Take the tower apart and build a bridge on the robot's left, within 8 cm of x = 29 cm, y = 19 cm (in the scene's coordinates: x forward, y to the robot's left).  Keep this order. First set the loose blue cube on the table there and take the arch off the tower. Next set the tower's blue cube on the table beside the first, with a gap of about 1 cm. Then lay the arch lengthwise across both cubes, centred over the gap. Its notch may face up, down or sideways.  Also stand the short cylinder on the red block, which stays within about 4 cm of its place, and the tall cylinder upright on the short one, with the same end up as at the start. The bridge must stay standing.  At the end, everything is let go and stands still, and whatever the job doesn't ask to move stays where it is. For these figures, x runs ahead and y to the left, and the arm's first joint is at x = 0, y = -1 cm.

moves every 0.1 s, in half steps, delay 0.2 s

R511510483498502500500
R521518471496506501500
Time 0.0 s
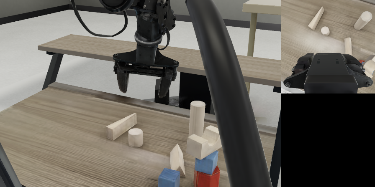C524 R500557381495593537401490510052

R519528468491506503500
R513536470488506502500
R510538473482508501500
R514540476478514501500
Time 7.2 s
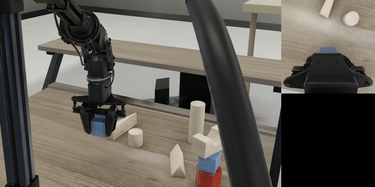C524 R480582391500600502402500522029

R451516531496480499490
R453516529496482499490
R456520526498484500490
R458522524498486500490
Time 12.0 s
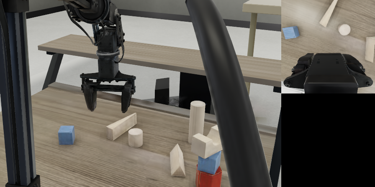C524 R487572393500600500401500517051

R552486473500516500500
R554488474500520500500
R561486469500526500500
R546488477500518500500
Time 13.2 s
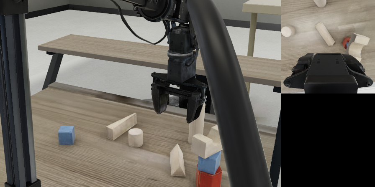C524 R516568379500600499421500561051

R531498484500516500500
R526502488500512500500
R524504487500512500500
R522504487500512500500
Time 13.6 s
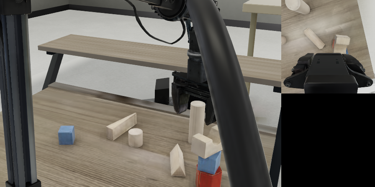C524 R522567376501600501429500571051

R522504489500510500500
R520504491500508500500
R518506490500506498500
R513504494
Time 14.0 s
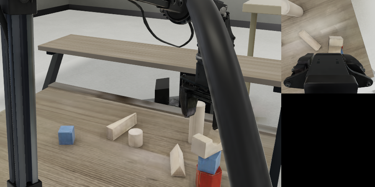C524 R525568374500600500434500575051

R511506496502504500500
R511512494
R511510492
R509504495
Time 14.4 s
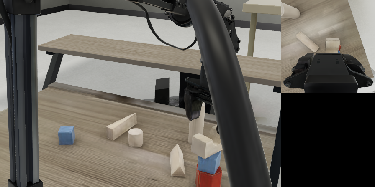C524 R527569373500600500435500576051

R507502497
R505500497
R505500497
R505500497
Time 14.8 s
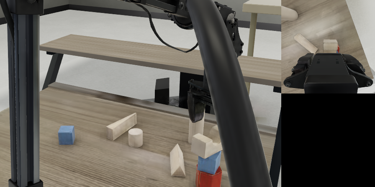C524 R528570373501600500436500577051

R505500497
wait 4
R498514498500502500500
R495526495
R493536493
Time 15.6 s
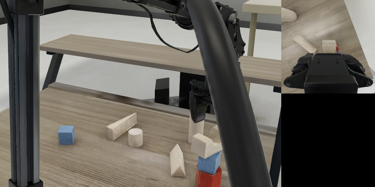C524 R529570373502600501437500577051

R493540493498502502500
R495536495498502502494
R496530497498502502494
R496518497498502502460
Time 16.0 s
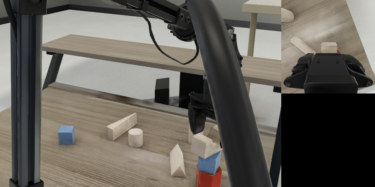C524 R529576373503600502437500577050

R496508497498502502460
R496502499500502500469
R498502500500502500472
R498504498500502502472
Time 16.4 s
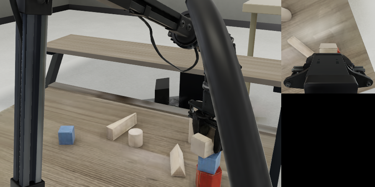C524 R529579373502600501437500578029

R496502497500500502472
R498486498
R498468498
R500462502
R502466502
R504476503
R504484503
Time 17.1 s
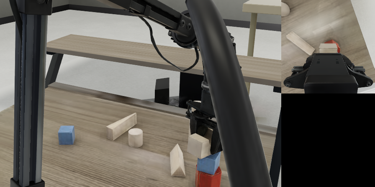C524 R527577371498600498437501578029

R500490502
R502490502
R502492502
hold
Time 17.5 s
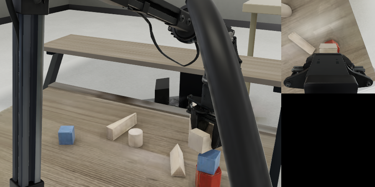C524 R527576371499600498437500578029

hold
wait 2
R479498507498498500490
R457496514498494500490
R439500519500486500490
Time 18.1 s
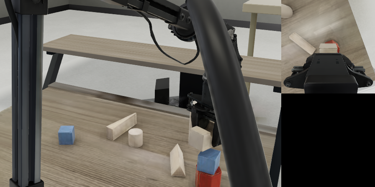C524 R527575372499600499439500579029

R425506525500478500490
R449508517498484500490
R451512517498478500490
R442518522500470500490
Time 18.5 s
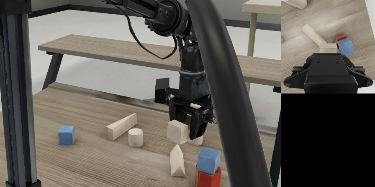C524 R516574376499600499431500573029

R434524523500462500490
R436526521500458500490
R443530518498458500490
R447532516498458500490
